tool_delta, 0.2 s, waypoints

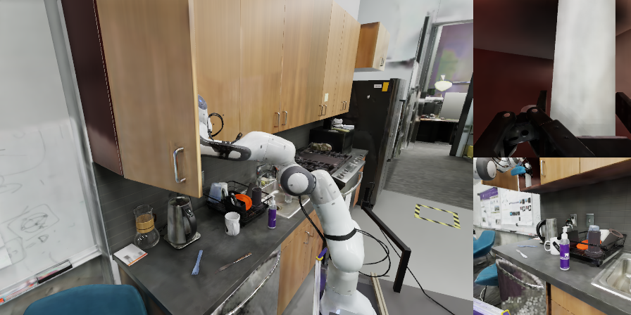R -412 200 904, -84 46 30, -32 3 -95, 71. Camera 951, 0 30 95, 100 0 0

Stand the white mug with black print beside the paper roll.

R497500496500499501501
